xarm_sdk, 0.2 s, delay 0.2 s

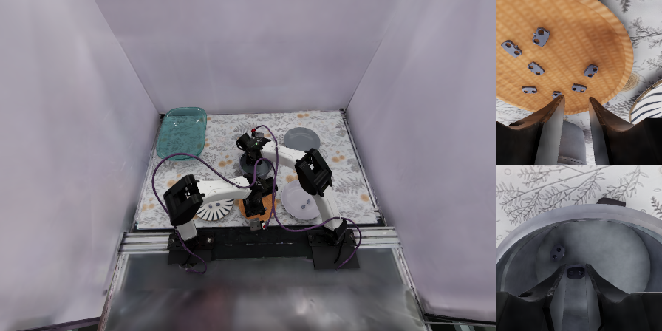R 380 22 42, 52 2 -86, -12 -99 -9, 19. L 157 36 52, -2 0 -100, -17 98 0, 26. Camera -179 38 941, 51 1 -86, -2 -100 -2
right.set_servo_cartesian([379.9, 22.2, 42.3, -173.9, -30.6, -10.2])
right.set_gripper_position(181)
left.set_servo_cartesian([156.6, 36.2, 51.6, 179.9, -0.9, -169.9])
left.set_gripper_position(246)

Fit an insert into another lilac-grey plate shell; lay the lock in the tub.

right.set_servo_cartesian([388.7, 3.6, 28.7, -180.8, -35.1, -7.9])
right.set_gripper_position(0)
left.set_servo_cartesian([159.2, 26.4, 60.5, 181.8, 0.3, -171.4])
left.set_gripper_position(245)
